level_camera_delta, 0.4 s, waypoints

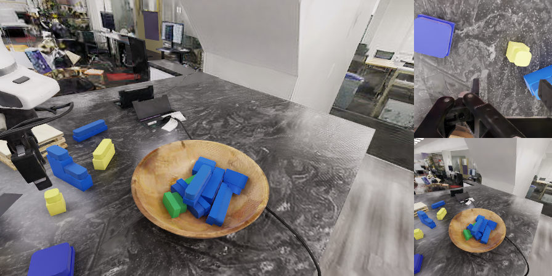R -305 309 312, 3 100 9, -64 -5 76, 71. Camera 460, 5 52 85, 100 -10 0

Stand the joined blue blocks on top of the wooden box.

R484501571495566505499
